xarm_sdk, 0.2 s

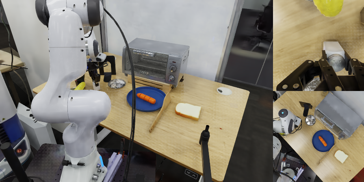R 566 112 51, 1 -3 -100, 76 65 -1, 34. Camera -505 -272 736, 82 9 -56, 11 -99 0
arm.set_servo_cartesian([565.9, 111.7, 50.9, -179.6, 1.6, 130.4])
arm.set_gripper_position(323)

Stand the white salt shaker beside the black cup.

arm.set_servo_cartesian([568.8, 119.8, 46.1, -180.0, 0.2, 131.0])
arm.set_gripper_position(0)
